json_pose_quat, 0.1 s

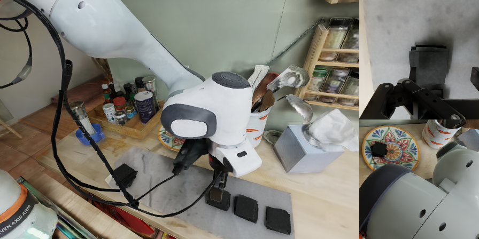R 342 -460 48, 1 0 -100, 99 11 1, 76. Camera 34 -536 524, 68 44 -58, 49 -87 -7
{"arm": {"position": [0.342, -0.460, 0.048], "rotation": [0.004, 0.666, 0.746, 0.005], "gripper": 0.076}}

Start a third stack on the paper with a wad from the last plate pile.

{"arm": {"position": [0.382, -0.401, 0.073], "rotation": [0.001, 0.607, 0.794, 0.009]}}
